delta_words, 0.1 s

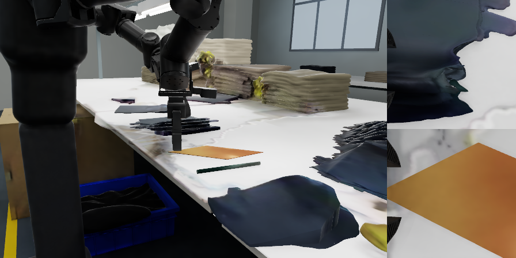R -51 280 911, 1 100 0, 9 0 -100, 58. L -37 238 1209, 30 94 17, 49 0 -87, 50. Camera 300, 0 24 97, 100 -1 0

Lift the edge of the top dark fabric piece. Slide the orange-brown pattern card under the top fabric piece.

R right 1 down 9 near 1 tipaway 0 open 1 L right 1 down 8 near 1 tipaway 0 close 22
